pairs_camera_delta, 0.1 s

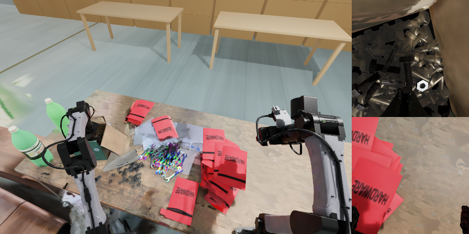R 374 85 679, -4 25 97, 100 -3 5, 94. L -480 114 978, -19 55 81, 25 -78 58, 7. Camera 867, 0 -70 -71

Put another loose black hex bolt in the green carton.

R: position x=+0 y=+0 z=+0 rotation rx=+0.0 ry=-0.1 rz=+0.0 | L: position x=-1 y=-2 z=-3 rotation rx=+0.4 ry=-3.2 rz=+0.2 grip=-7
